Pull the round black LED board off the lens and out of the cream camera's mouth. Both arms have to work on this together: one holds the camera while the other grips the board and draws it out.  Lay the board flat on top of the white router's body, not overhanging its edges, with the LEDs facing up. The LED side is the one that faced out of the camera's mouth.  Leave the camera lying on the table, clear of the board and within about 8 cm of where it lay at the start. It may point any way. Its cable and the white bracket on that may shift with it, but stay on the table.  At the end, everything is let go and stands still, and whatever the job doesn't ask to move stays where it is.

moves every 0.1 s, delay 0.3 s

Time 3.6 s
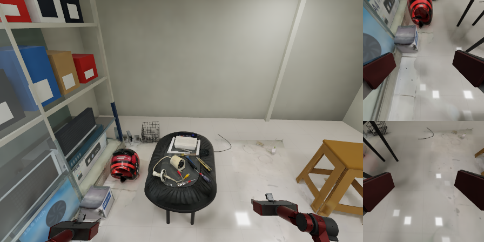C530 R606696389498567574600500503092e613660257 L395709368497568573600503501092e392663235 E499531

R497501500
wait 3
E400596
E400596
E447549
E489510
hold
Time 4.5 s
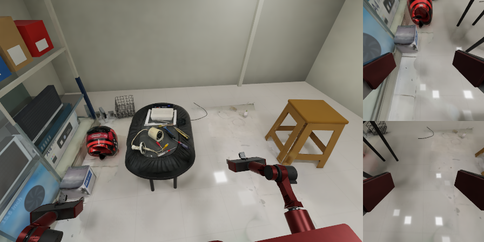C543 R568692407481567572597500525092e605657279 L367705338481568571597503523092e395659208 E489541

hold
R498492494500498500460 L511493502499499499500
R495485489500496500460 L522486504497499497500
R492478483499495499474 L534479508496499495500
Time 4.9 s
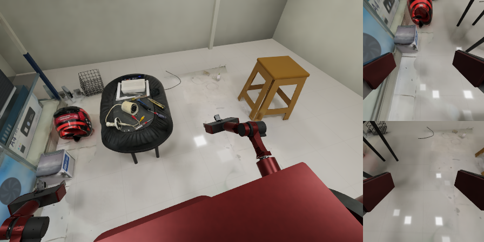C549 R549690412474567569594500535092e599655289 L357704323473568568594503534092e398658197 E480549

R491472478499493499486 L541474509495498494500
R489466475500492499500 L550468511494498493500
R488463473499491499500 L556465513493497493500
R487462470499490499500 L560463514493497492500
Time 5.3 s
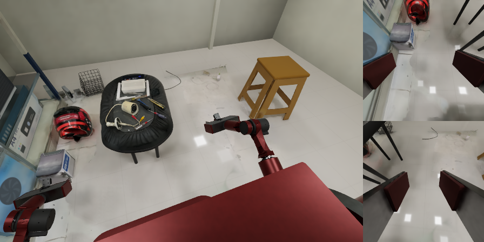C549 R546682406469568567591500542044e601655289 L368698324476573564593500536092e405658203 E480549

R486461469499490499500 L562462515493497492500
R486462469499490499500 L563464514493497492500
R486462469500490500500 L562464514493497491500
R487467471499490499500 L559468514493497492500
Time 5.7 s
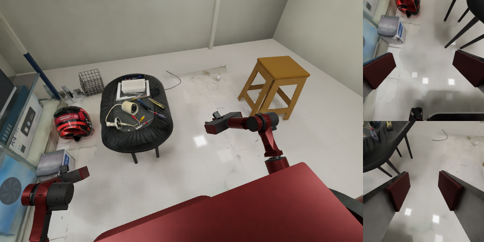C549 R540667393462570561584499554042e604654290 L392683329482582554591494540092e421655220 E480549

R488472473499491499500 L555472513494498493500
R488477475500491499500 L553478512494498493500
R489482475500491499500 L551482512494498493500
R488484474499492500500 L552484511494498493500
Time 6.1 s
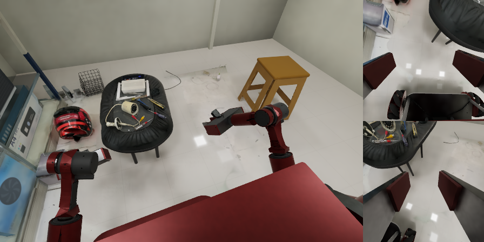C549 R534653380454571553575499566042e604653295 L418669335490589544588487545092e438646238 E480549

R488485474499492499500 L553484511493498493500
R493490486500495499500e497498506 L530490507496499496500e508485514
R493490485500495500500 L531490508497499496500
R495494487499496500500e497499503 L523494505497499497500e501491510
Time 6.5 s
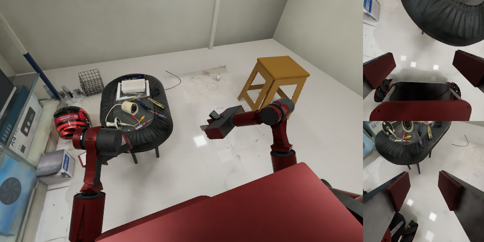C549 R530645368448572546566499575042e603652298 L441662340499594534585483550092e450635248 E480549

R493492485500495500500 L531490506496499496500
R494493488500496500500e496498504 L522494505497499497500e501490511
R498497497e498499502 L508495502e490501506
R495494488500496499500 L522495505497499497500
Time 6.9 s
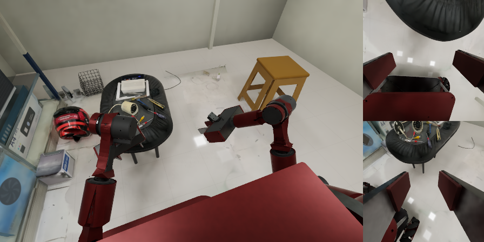C549 R527642363446573542561499579042e601651301 L452658343503595531583480552092e454629254 E480549

R495494488500496499500e496498505 L521495505497499497500e501490510
R493492486499495500500 L529490507497499496500
R495494489499496500500e495498504 L521495504497499498500e500490510
R494493487500496500500 L526491506498500497500
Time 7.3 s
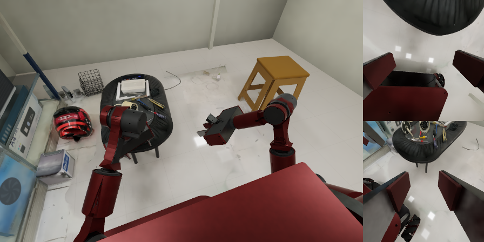C549 R525639357444573539556499583042e599651302 L462657345507596525581479555092e454625258 E480549

R495495490500497500500e495499503 L518496504498499498500e498491509
R498498498e498499501 L506497502e490500507
R496495490500497500500 L518495505497499497500
R492492482499494499500 L533492507496499495500
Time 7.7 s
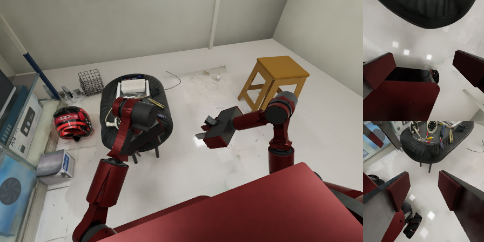C549 R522637352442574534550499586042e597650304 L472655347511597521579478557092e455620263 E480549

R491491482499494499500 L536489508497499495500
R494492487500496500500 L528492506497499497500e500482514
R495494490500497500500 L521494504497499498500e495487513
R497497494 L509497503
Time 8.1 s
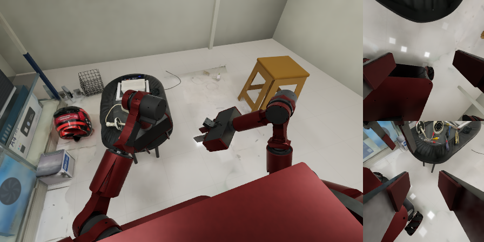C549 R520635347441575530545500589042e594649306 L482653349515597517577477559092e455615267 E480549

R499499499 L502498501
hold
hold
B505498504
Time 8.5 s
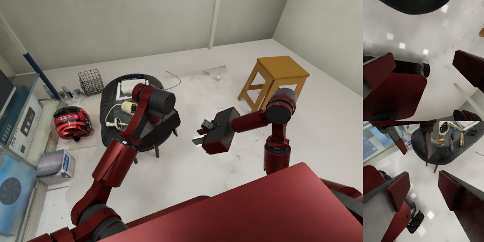C549 R518633344440575528542500591042e591649308 L489651350518597514576477561092e455610271 E480549

B509497507
B514495509
B517493511
B518492512
B518492513
B518492513
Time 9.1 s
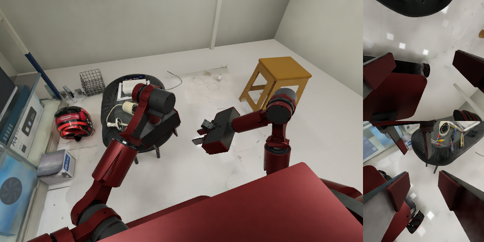C549 R518633343440575528542500591042e591649308 L489651350518597514576477561092e455610271 E480549

B518492513
B518492513
B518492513
B518492512
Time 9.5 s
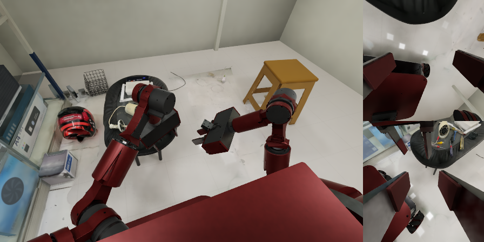C549 R518633343440575528542500591042e591649308 L489651350518597514576477561092e455610271 E480549

B518492512
B518492513
B518492513
B518492513
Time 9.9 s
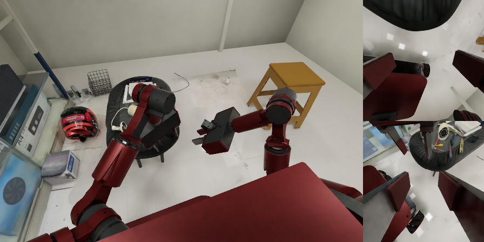C549 R518633343440575528542500591042e591649308 L489651350518597514576477561092e455610271 E480549

B518492513
B518492512
B518492512
B518492513
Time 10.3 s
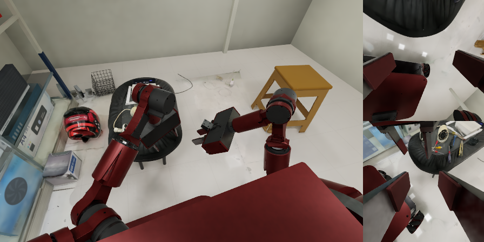C549 R518633343440575528542500591042e591649308 L489651350518597514576477561092e455610271 E480549

B518492513
B518492513
B518492513
B518492513
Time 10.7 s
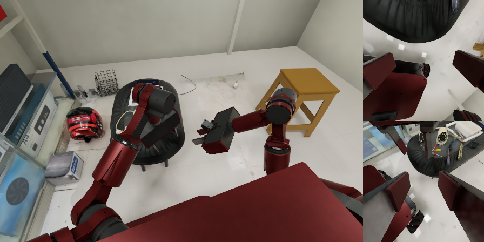C549 R518633343440575528542500591042e591649308 L489651350518597514576477561092e455610271 E480549

B518492512
B518492512
B518492512
B518492513
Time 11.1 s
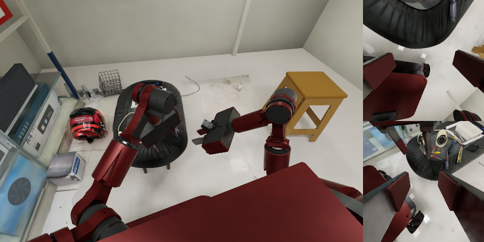C549 R518633343440575528542500591042e591649308 L489651350518597514576477561092e455610271 E480549

B518492513
B517492513
B517492513
B517492513
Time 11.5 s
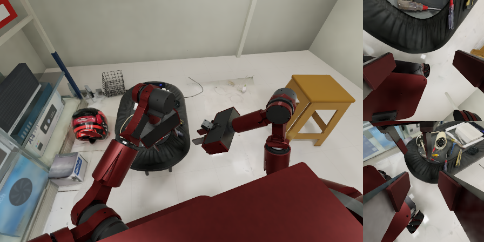C549 R518633343440575528542500591042e591649307 L489651350518597514576477561092e455610271 E480549

B518492513
B518492513
B518492512
B518492513
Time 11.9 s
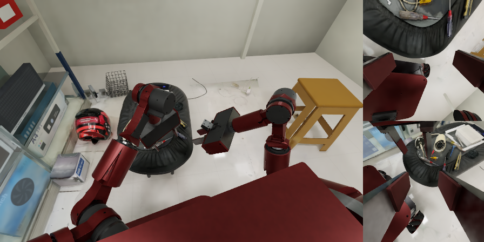C549 R518633343440575528542500591042e591649308 L489651350518597514576477561092e455610271 E480549

B518492512
B518492513
B518492513
B518492513
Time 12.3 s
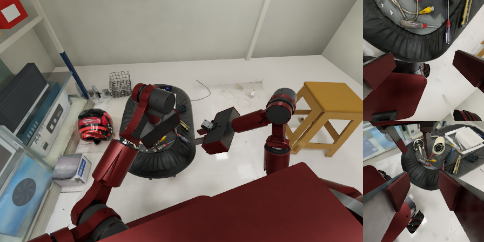C549 R518633343440575528542500591042e591649308 L489651350518597514576477561092e455610271 E480549

B518492513
B518492513
B518492513
B517492513
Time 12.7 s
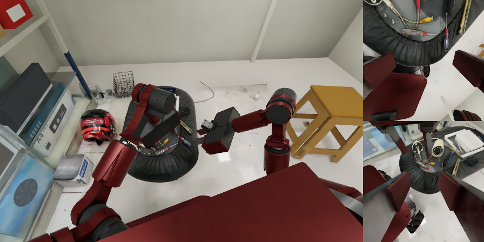C549 R518633343440575528542500591042e591649308 L489651350518597514576477561092e455610271 E480549

B517492512
B517492512
B518492512
B518492513
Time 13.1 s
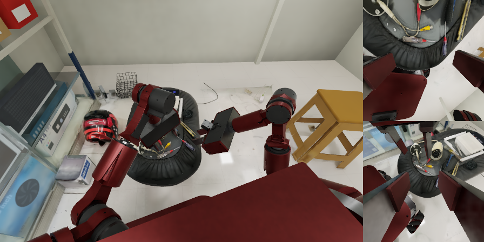C549 R518633343440575528542500591042e591649308 L489651350518597514576477561092e455610271 E480549

B518492513
B518492513
B518492513
B518492513
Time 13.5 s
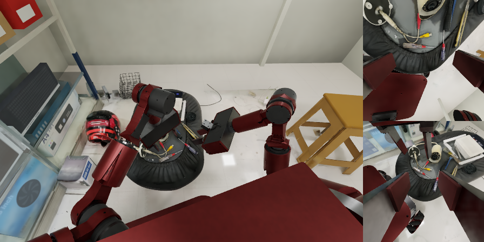C549 R518633343440575528542500591042e591649308 L489651350518597514576477561092e455610271 E480549

B517492513
B517491512
B517491512
B518492512
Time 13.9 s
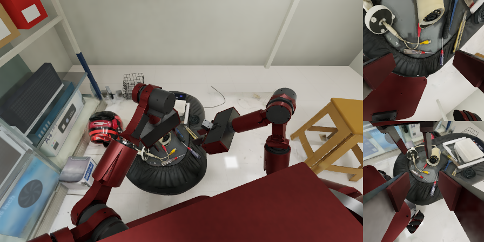C549 R518633343440575528542500591042e591649308 L489651350518597514576477561092e455610271 E480549

B518492513
B518492513
B518492513
B517492513
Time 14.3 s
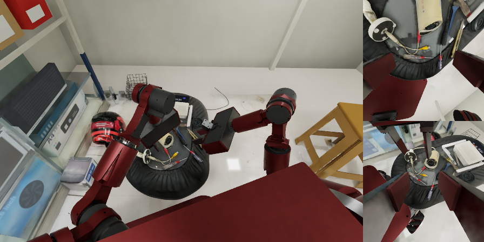C549 R518633343440575528542500591042e591649308 L489651350518597514576477561092e455610271 E480549

B517492513
B517492513
B518492513
B518492513
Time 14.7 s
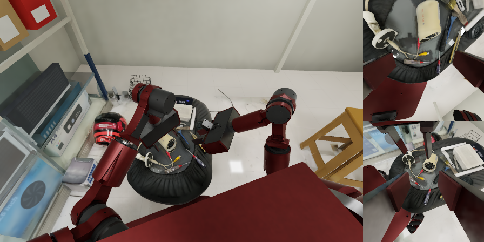C549 R518633343440575528542500591042e591649308 L489651350518597514576477561092e455610271 E480549

B518492513
B518491513
B517491512
B517491512
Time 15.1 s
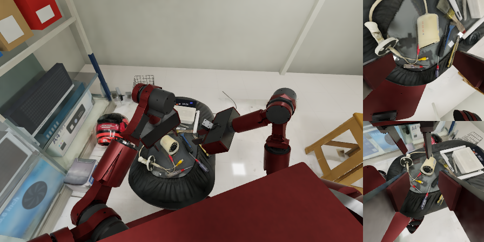C549 R518633343440575528542500591042e591649308 L489651350518597514576477561092e455610271 E480549

B517492512
B518492513
B513494509
B509496506
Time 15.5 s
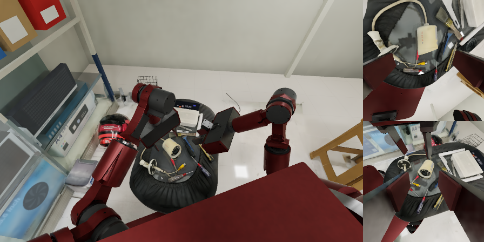C549 R518633343440575528542500591042e591649307 L489651350518597514576477561092e455610271 E480549

B504498503
hold
hold
hold
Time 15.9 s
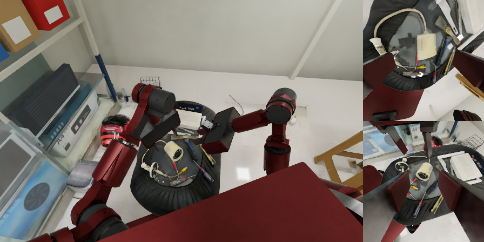C549 R518633343440575528542500591042e591649307 L489651350518597514576477561092e455610271 E480549

L503511505500501499494
L507523509500501499494
L507526510
L507525510
L504513506e491500506
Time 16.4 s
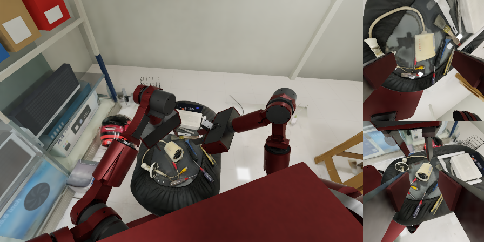C549 R518633343440575528542500591042e591649308 L491654352519597514576476561088e455610271 E480549

L500502502e492501504
hold
hold
hold
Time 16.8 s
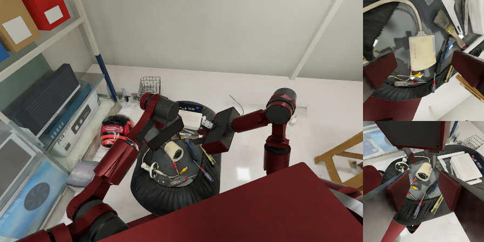C549 R518633343440575528542500591042e591649308 L493662355519597514576476561087e452609273 E480549

hold
hold
L501508501
L503516502
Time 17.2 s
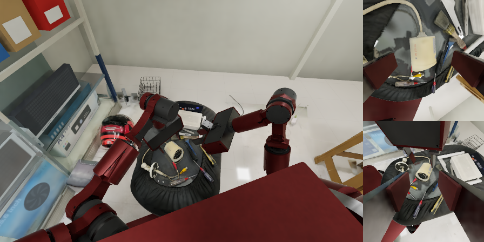C549 R518633343440575528542500591042e591649308 L493662355519597514576476561087e452609273 E480549

L503523504
L504528505
L503524504
L502519503
L501509502e494498505
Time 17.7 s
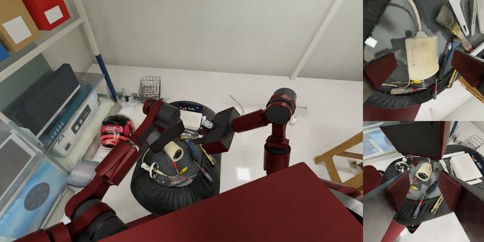C549 R518633343440575528542500591042e591649308 L494670356519597514576476560087e451609273 E480549

Le494499503
hold
hold
hold
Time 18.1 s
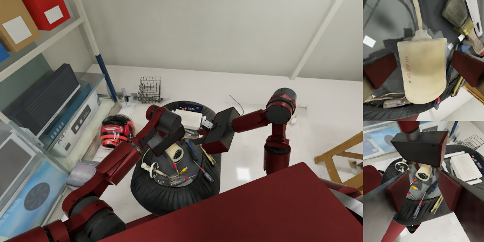C549 R518633343440575528542500591042e591649308 L495677357519597514576476561087e449609275 E480549

L500500501500500501460
L500500500500500501460
L500499500500500500460
L500500500500500500460
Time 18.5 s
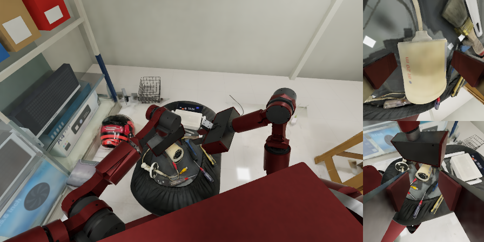C549 R518633343440575528542500591042e591649308 L495677357519597514576476561087e449609275 E480549

L500500500500500500460
L500496500499499499490
L500492500498498498490
R498502501502497499500 L501489500497497496490
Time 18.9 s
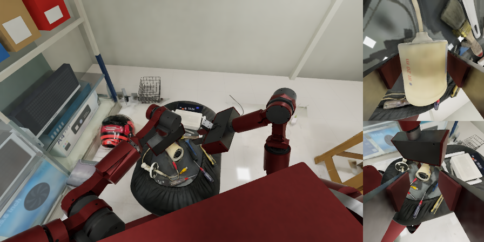C549 R518633343440575528542500591042e591649308 L495677358519597515576476561062e449608275 E480549

R497505503503495499500 L501488500497496495490
R495509505505494498500 L500489500495494493490
R493513506507492497500 L500491500493492491490
R492515507507491496500 L500491500491489489490
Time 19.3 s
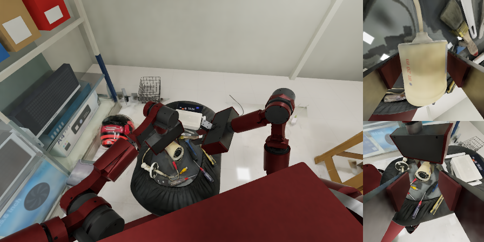C549 R518633343440575528540498592042e591649308 L495675357521597512574476563062e448607276 E480549

R491516508508490496500 L501491500490488487490
R490516508509490496500 L501491501490488487490e485496508
R491516508508490496500 L500491500489487487490e484498507
R492515508507491496500 L499493500490488487490
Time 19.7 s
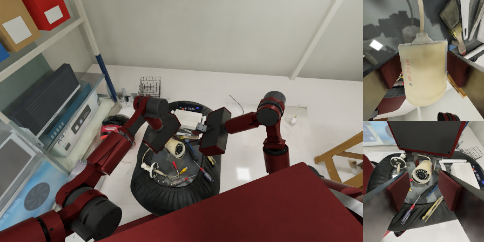C549 R514639347439574527526486596042e597649307 L496670357536593505559473576062e446605278 E480549

R492514507507492496500 L500494501491489488490
R494510505506493497500 L500495501493491491490
R496507504504495498500 L501495500494494493490
R498503502 L500498500497497496490
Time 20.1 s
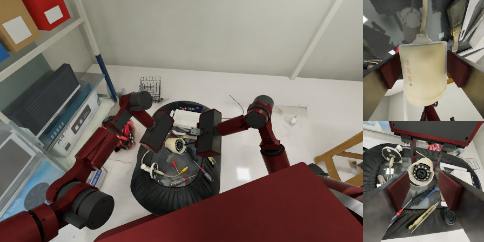C549 R510645349439575527512475596042e601649306 L496667357552586499541476588062e441605280 E480549

hold
hold
hold
hold
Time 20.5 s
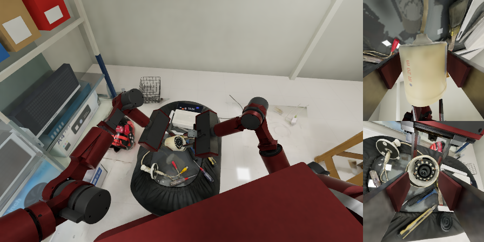C549 R508649351440575527504468595042e602649307 L496665357560580498530480593062e438605281 E480549

R496504502
R493508504
R493509505500501499500
R492508505
R495504502
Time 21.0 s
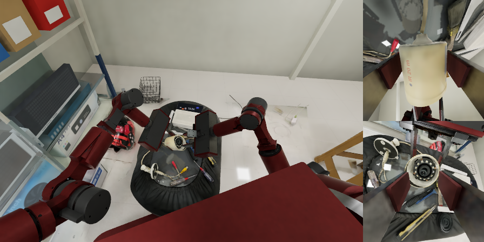C549 R508650352440575528504468595042e602649307 L496665357560580498530480593062e438605281 E480549

hold
hold
hold
R497501501
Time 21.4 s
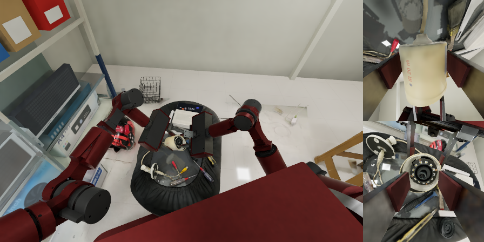C549 R505653353441575528504468595042e601650306 L496665357560580498530480593062e438605281 E480549

R495503501
R494506501
R494507502
R495507502
R495506502
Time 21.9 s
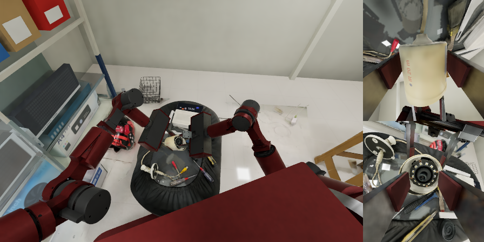C549 R504654353441575528504468595042e600650306 L496665357560580498530480593062e438605281 E480549

R497503501
hold
hold
hold
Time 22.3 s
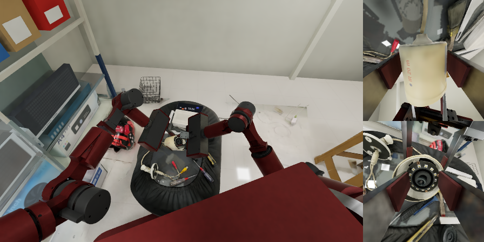C549 R502656355441575528504468595042e599650305 L495665357560580498529480593062e438605281 E480549

R500499500500500499460
R500500500500500499460
R500500500500500500469
R500499500500500500469
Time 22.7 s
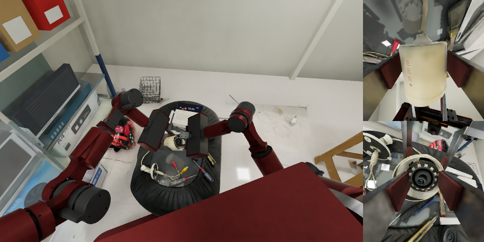C549 R501656355441575528504468595037e599650305 L495665358560580499529480593062e438605281 E480549

R500499500500500500469
R502498499
R503496499
R504495498
R504493497
R506490497
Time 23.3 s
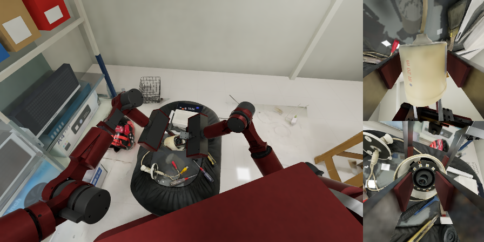C549 R502656354441576528504468595032e599650305 L495665358561580498529479593062e438605281 E480549

R508488497
R510487496
R511487495
R509489496
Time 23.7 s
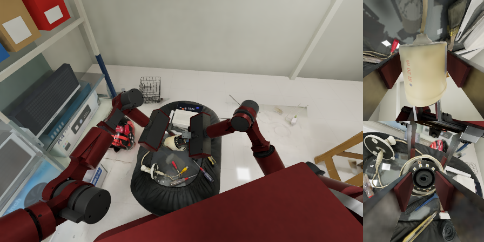C549 R504653353441576528504468595032e600650306 L496665357560580498529480593062e438605281 E480549

R507491497
R503495499
hold
hold
